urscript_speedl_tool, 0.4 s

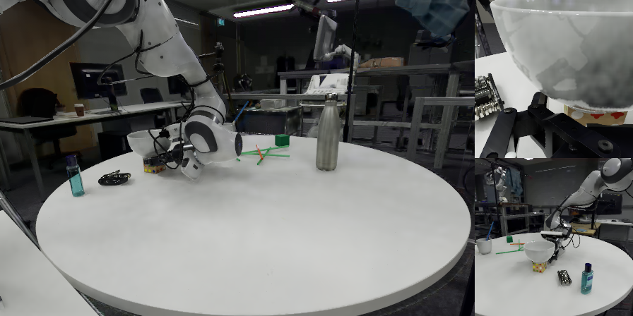R -303 257 886, -89 22 39, 41 2 91, 87. Camera 300, -1 28 96, 100 3 0

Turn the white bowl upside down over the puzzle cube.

speedl(in_tool([0.001, 0.000, -0.001, 0.00, 0.01, 0.00]), a=5)
rq_move(0)
